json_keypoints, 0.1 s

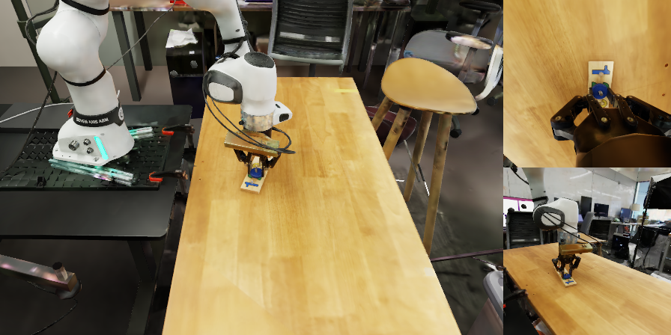R 435 -58 24, 0 0 -100, -96 27 0, 38. Camera 438 -849 731, -2 75 -66, 100 3 1
{"arm": {"points": [435.0, -58.3, 144.0, 462.8, -66.0, 24.0, 407.2, -50.7, 24.0]}}

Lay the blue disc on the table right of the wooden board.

{"arm": {"points": [432.1, -58.3, 144.9, 441.7, -61.0, 24.9, 422.4, -55.7, 24.9]}}
